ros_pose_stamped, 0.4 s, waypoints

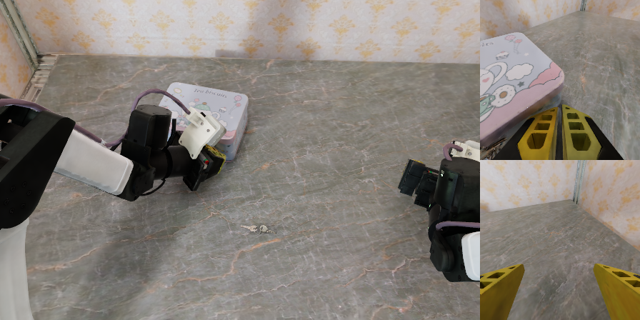R 376 -342 74, 85 -32 -41, -35 -94 -1, 93. L 428 73 34, 55 -66 -51, -77 -64 0, 3. Camera -98 -19 697, 62 6 -78, 7 -100 -2
right_pose: {position: {x: 0.3757, y: -0.3417, z: 0.0742}, orientation: {x: 0.827, y: -0.151, z: 0.533, w: 0.094}}
right_gripper: {position: 0.0930}
left_pose: {position: {x: 0.4277, y: 0.0731, z: 0.0340}, orientation: {x: 0.788, y: -0.368, z: 0.447, w: 0.211}}
left_gripper: {position: 0.0034}

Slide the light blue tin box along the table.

left_pose: {position: {x: 0.4341, y: 0.0694, z: 0.0368}, orientation: {x: 0.789, y: -0.363, z: 0.449, w: 0.211}}
left_gripper: {position: 0.0023}
